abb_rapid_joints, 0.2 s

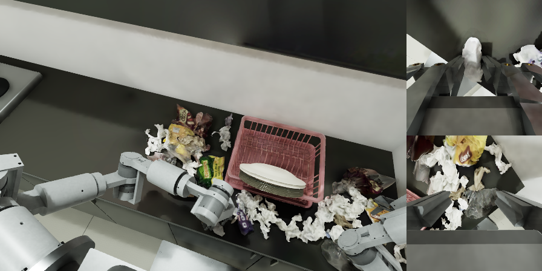R joints 141 -93 -39 -111 -51 138 -15, 399 -492 162, 0 -3 -100, -70 -71 2, 74. L joints 35 102 -19 -84 -50 100 -143, 260 23 20, -1 0 -100, 66 -75 -1, 31. Camera 15 -10 981, 53 18 -83, 33 -94 0
T_ROB_R: MoveAbsJ [140.7,-92.9,-39.1,-111.3,-51.4,137.8,-15.0], vmax, fine, tool0;
T_ROB_R: g_MoveTo 74.2;
T_ROB_L: MoveAbsJ [35.1,102.5,-19.1,-83.7,-49.8,100.1,-142.8], vmax, fine, tool0;
T_ROB_L: g_MoveTo 31.1;

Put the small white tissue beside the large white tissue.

T_ROB_L: MoveAbsJ [33.3,102.1,-21.0,-86.1,-51.5,103.0,-143.7], vmax, fine, tool0;
T_ROB_L: g_MoveTo 27.4;
